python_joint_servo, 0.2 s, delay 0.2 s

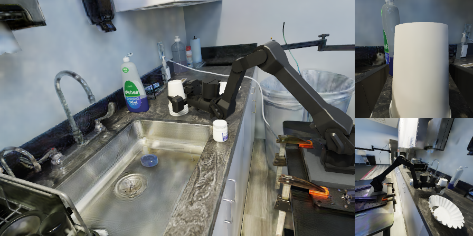R joints -23 136 67 76 0 0, 546 -227 90, 92 -38 12, -38 -92 0, 86. Camera 206 542 401, 37 -81 -45, -93 -35 -13
arm.servo_j([-0.396, 2.379, 1.162, 1.334, -0.003, 0.004])
arm.gripper.move(0.086)

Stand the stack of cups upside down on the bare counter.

arm.servo_j([-0.395, 2.275, 1.049, 1.295, -0.002, 0.005])
